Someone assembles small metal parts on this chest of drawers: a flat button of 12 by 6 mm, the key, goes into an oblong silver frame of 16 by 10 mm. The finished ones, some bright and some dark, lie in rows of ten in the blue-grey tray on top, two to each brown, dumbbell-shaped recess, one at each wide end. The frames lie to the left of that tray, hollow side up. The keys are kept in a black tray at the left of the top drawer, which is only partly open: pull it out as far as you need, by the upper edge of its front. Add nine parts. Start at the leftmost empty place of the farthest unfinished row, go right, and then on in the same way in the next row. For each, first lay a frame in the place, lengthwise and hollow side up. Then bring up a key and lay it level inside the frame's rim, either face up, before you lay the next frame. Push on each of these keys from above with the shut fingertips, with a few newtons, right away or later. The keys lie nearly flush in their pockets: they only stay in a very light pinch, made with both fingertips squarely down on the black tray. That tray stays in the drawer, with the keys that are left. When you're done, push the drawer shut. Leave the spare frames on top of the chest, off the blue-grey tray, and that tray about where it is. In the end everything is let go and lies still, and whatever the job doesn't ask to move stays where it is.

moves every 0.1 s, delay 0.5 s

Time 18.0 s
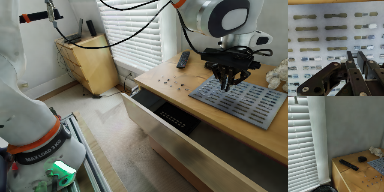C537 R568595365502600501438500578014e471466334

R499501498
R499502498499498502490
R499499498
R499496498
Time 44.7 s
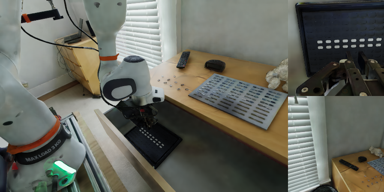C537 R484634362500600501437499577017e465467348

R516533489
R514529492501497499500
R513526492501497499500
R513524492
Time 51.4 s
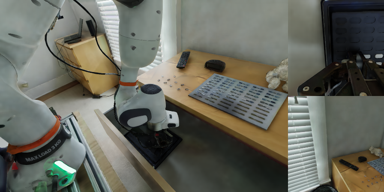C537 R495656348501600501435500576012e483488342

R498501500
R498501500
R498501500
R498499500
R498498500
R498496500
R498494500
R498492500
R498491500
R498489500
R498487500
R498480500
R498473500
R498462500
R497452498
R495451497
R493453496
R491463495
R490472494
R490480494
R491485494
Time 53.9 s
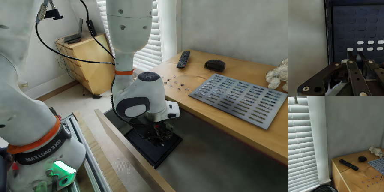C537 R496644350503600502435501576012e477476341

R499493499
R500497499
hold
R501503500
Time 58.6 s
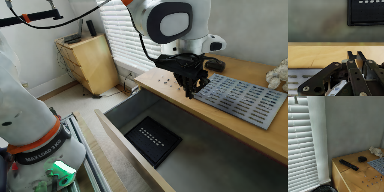C537 R532589355502600501436501577012e446447328

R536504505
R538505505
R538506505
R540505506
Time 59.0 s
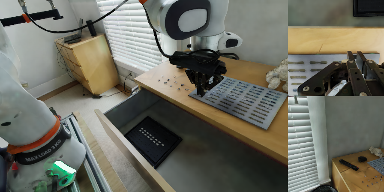C537 R543589357502600501436501577012e453451332

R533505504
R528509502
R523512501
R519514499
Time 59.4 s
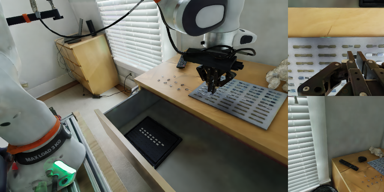C537 R554589360502600500436501577012e459456334

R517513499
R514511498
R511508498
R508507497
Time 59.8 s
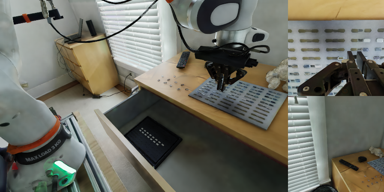C537 R562590362502600500436501577012e465461336

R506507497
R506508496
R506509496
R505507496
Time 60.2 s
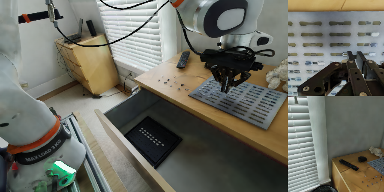C537 R566594363502600500436501577012e468464338

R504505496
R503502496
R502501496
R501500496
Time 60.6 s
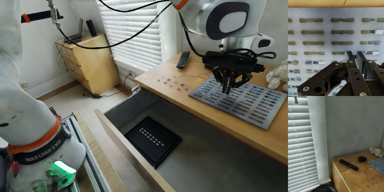C537 R567596363502600500436501576012e470466338

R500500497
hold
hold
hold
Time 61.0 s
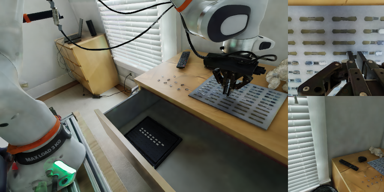C537 R568597362501600500435500576012e471467338

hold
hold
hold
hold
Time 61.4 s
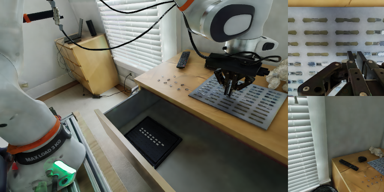C537 R568597361500600501435499576012e472467337

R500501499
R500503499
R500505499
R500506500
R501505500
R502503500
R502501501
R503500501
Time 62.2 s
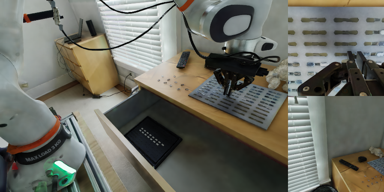C537 R568598362500600501435499576012e472468337

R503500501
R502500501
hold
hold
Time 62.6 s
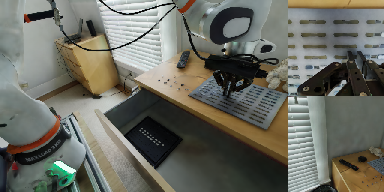C537 R568599361499600500435499576012e472468337

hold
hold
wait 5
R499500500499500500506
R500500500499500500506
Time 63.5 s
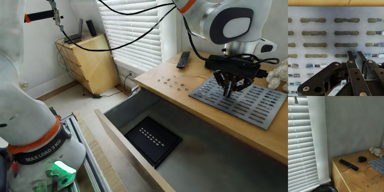C537 R568599362500600501435499576012e472468337

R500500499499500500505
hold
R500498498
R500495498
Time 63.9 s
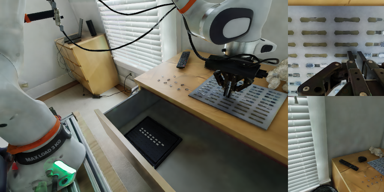C537 R568599362500600501435499576013e472468338

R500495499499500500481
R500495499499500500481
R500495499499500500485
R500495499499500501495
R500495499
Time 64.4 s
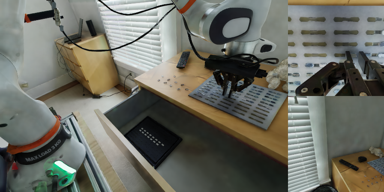C537 R568599362500600501435500576018e472468338

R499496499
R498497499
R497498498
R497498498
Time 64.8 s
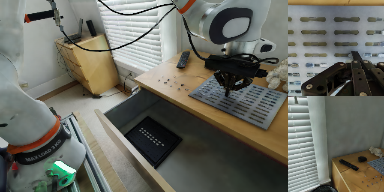C537 R569599362500600500435500576000e472468338

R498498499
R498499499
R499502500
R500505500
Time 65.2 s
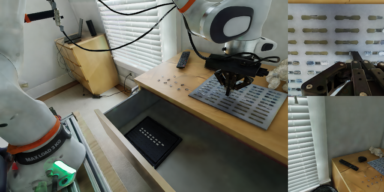C537 R569598362500600500435500576000e472468338

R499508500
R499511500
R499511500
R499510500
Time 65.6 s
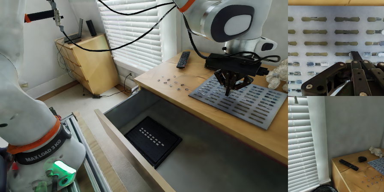C537 R568598362499600499435500576000e472468338

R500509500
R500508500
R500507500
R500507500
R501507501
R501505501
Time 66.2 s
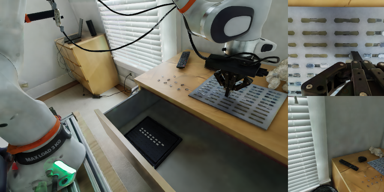C537 R568599362499600499435500576000e472469338

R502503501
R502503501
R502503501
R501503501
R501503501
